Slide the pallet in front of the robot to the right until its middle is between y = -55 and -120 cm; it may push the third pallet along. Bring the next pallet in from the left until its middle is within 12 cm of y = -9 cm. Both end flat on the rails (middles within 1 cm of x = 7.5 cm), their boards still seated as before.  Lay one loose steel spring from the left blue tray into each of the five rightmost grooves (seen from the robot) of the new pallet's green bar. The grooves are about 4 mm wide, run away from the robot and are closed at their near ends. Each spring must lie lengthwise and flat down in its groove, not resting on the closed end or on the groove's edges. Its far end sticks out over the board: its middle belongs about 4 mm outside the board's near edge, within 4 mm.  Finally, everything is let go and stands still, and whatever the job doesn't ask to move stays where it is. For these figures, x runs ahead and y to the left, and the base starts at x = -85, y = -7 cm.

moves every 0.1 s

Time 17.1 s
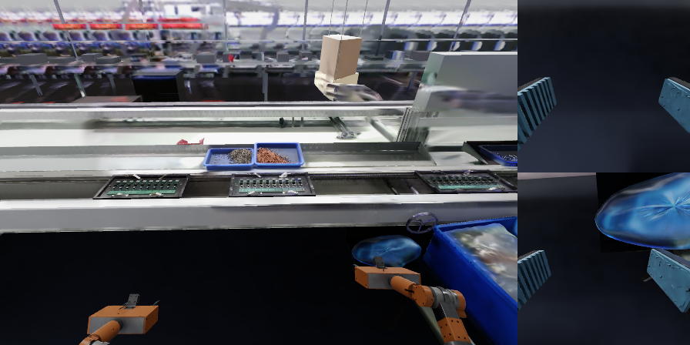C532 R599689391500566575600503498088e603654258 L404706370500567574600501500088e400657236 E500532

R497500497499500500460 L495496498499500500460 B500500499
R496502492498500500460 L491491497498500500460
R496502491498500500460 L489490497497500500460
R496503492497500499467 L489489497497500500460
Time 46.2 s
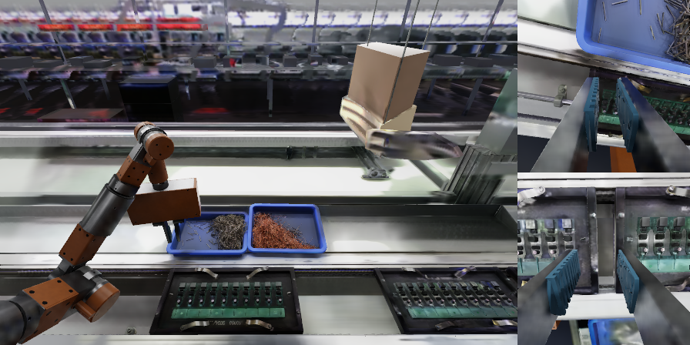C532 R671632336500596527600500500033e650625278 L445623364500600500598500520014e411605322 E500532

R500494500
R500495500
R500496500
R500496500
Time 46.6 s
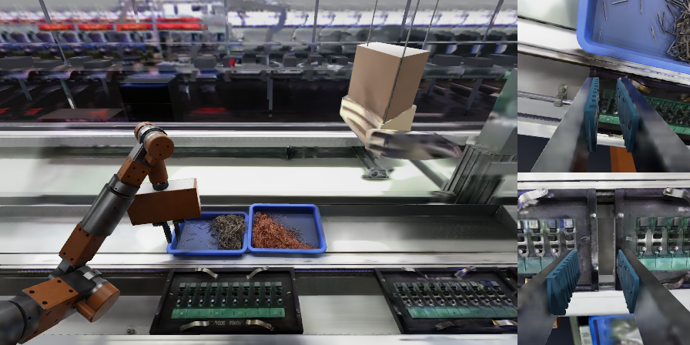C532 R671631336500596526600500500033e651624279 L444623364499600500598501520014e411605322 E500532

R500495500
R500495500
R500496500
R500496500
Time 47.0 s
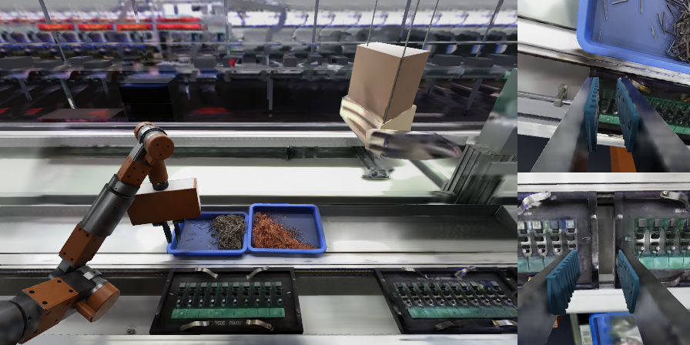C532 R671629336500596526600500500033e651623280 L444623364499600500598501520014e411605322 E500532

R500496500
R500495500
R500495500
R500497501
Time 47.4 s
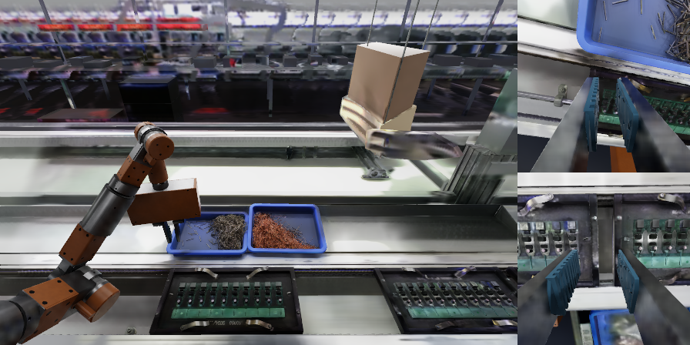C532 R671627336500596527600500500033e652622281 L444623364499600500598501520014e411605322 E500532

hold
hold
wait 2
L503502503e499498501
L512508512e496492504
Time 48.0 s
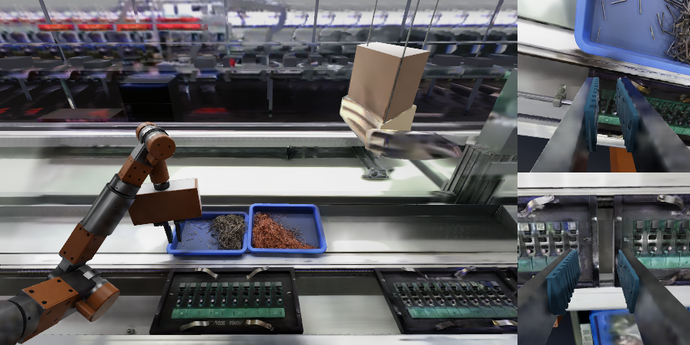C532 R670627336500596527600500500033e652621281 L446624366500600500598500520014e411604323 E500532

L519515521499498500500e494484508
L520522527499495500500e492478510
L517527531499492501500e491475511
L508529533500490501500e492473511
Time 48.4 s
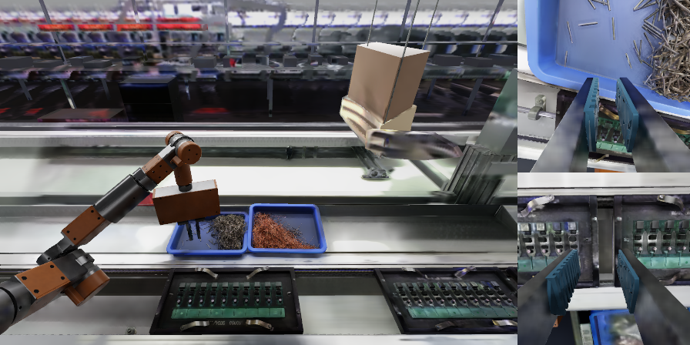C532 R670627336500596527600500500033e652621281 L455635378501600499596500529014e407595327 E500532

L500527532501489501500e492476509
L494521526501490501500e495480506
L493512516501494501500e497488504
L496504506e499495502
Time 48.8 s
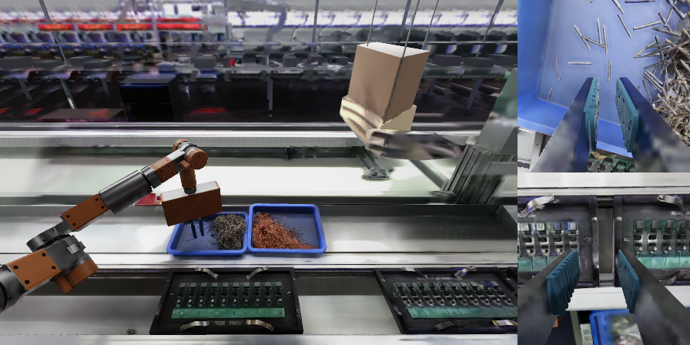C532 R670627336500596527600500500033e652621281 L453643387500600500592500540014e405589329 E500532

hold
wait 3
L501502500
L501504500
L500504500
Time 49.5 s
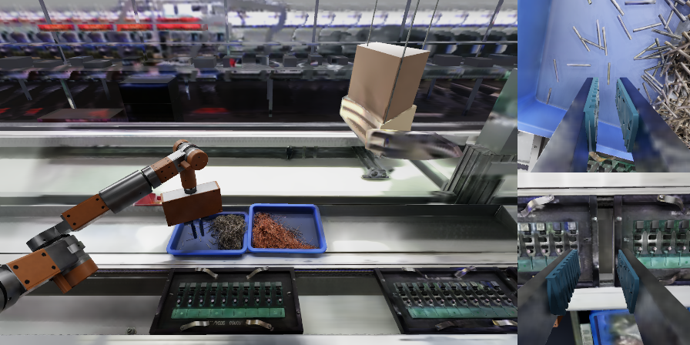C532 R670627336500596527600500500033e652621281 L453643387500600500592500540014e405589329 E500532

L500503500e507510497
L501504500e509511497
L503505499
L501504500
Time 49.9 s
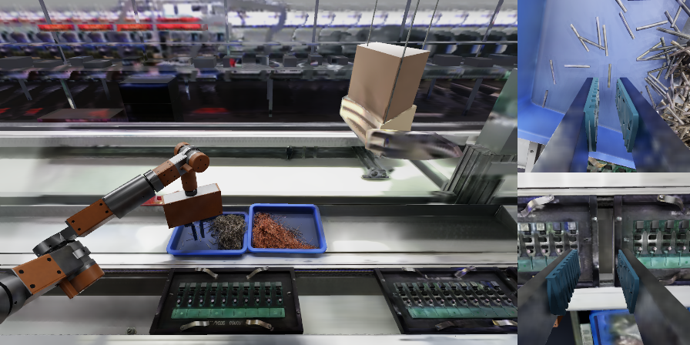C532 R670627336500596527600500500033e652621281 L453645387499600500591501541014e407592328 E500532

L500503500
L500503500
L500504500
L500504500e505507497
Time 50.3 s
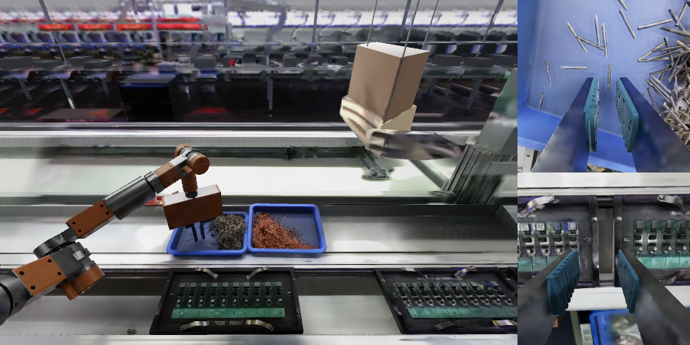C532 R670627336500596527600500500033e652621281 L453647388499600501591500541014e407593328 E500532

L500504500e506507497
L502504499
L501504499
L500504500
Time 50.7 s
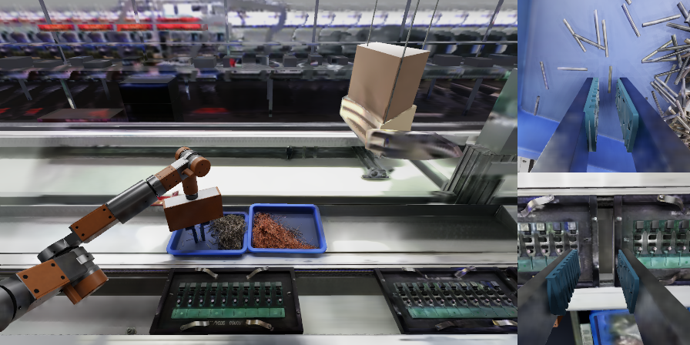C532 R670627336500596527600500500033e652621281 L453648387499600500591500541014e408595327 E500532

L500503500
L500503500
L500503500
L500503500
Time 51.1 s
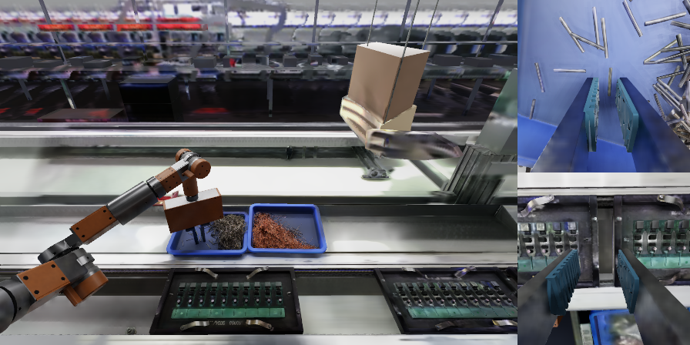C532 R670627336500596527600500500033e652621281 L453650387500600500591500541014e408596327 E500532

L500503500e505505498
L500503500e505506498
L500500500
L500500500
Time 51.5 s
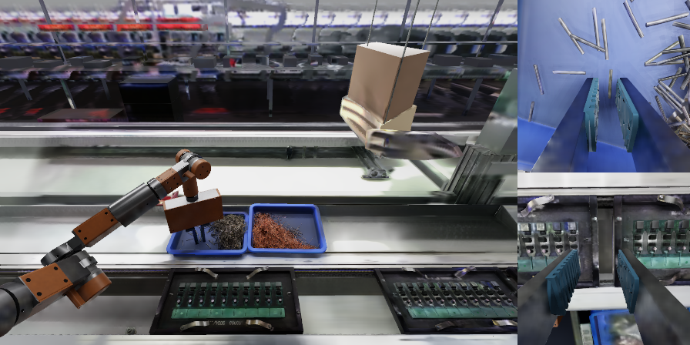C532 R670627336500596527600500500033e652621281 L453650388499600500591500541014e409597326 E500532

L501500500
L500498499
hold
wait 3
L500499500500500500486
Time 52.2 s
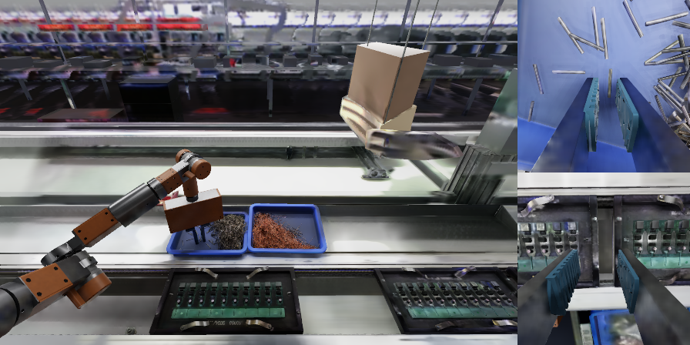C532 R670627336500596527600500500033e652621281 L453650387499600500591500540009e409597326 E500532

L500500500500500500486
hold
hold
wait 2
L500494500
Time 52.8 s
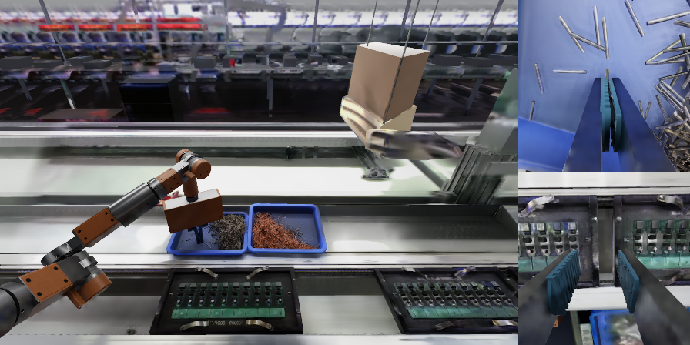C532 R670627336500596527600500500033e652621281 L453650387499600500591501540001e409596326 E500532

L500488500
L500476501
L500467501
L507469495501505500500
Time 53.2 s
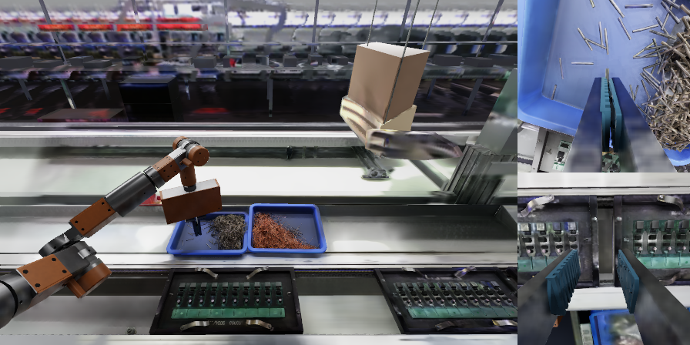C532 R670627336500596527600500500033e652621281 L453639387499600500592501539001e410592328 E500532

L514474487500510500500
L520475481500511500500
L524475478501511500500e517501499
L526475476500510500500e521502498
